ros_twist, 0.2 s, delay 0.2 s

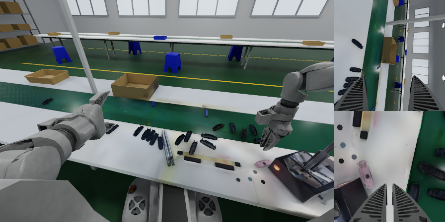R 201 -454 41, -7 0 -100, 100 -4 -7, 15. L 186 251 277, 94 0 -33, 33 3 94, 119. Base. Camera -236 26 577, 81 1 -59, 1 -100 0

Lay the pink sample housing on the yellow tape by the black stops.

right_twist: {linear: {x: -0.084, y: 0.058, z: 0.005}, angular: {x: 0.01, y: 0.05, z: 0.24}}
right_gripper: {position: 0.016}
left_twist: {linear: {x: 0.000, y: 0.000, z: 0.000}, angular: {x: 0.00, y: 0.00, z: 0.00}}
left_gripper: {position: 0.119}
cmd_vel: {linear: {x: 0.000, y: 0.000}, angular: {z: 0.00}}
